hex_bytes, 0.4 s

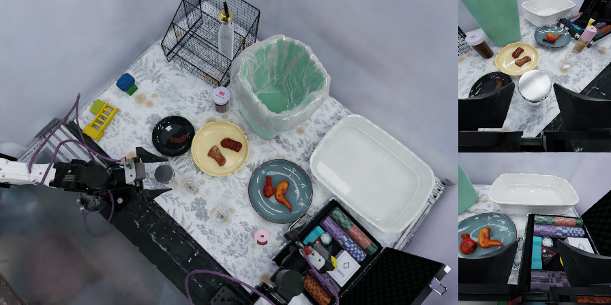R 261 874 -42, 71 16 69, 71 -11 -70, 91. L -193 837 141, 96 22 18, 18 0 -98, 87. Camera 963, 0 97 24, 100 0 0

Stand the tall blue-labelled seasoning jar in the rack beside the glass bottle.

80080080080080080001B8018007F98008008007A3
